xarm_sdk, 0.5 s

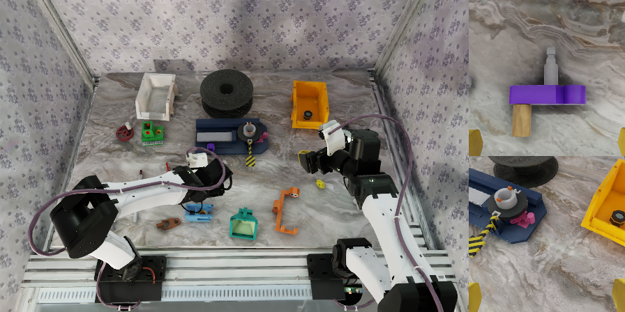R 290 -228 194, 74 41 -53, 48 -88 0, 79. L 241 107 57, 49 6 -87, 13 -99 1, 80. Camera -161 -6 947, 49 1 -87, -1 -100 -1
right.set_servo_cartesian([290.3, -228.3, 194.3, -179.5, -57.7, 28.4])
right.set_gripper_position(725)
left.set_servo_cartesian([240.8, 106.7, 57.2, 179.6, -29.6, 7.8])
left.set_gripper_position(731)

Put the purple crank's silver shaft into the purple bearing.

right.set_gripper_position(727)
left.set_servo_cartesian([253.8, 111.2, 35.4, 178.8, -25.3, 7.4])
left.set_gripper_position(727)
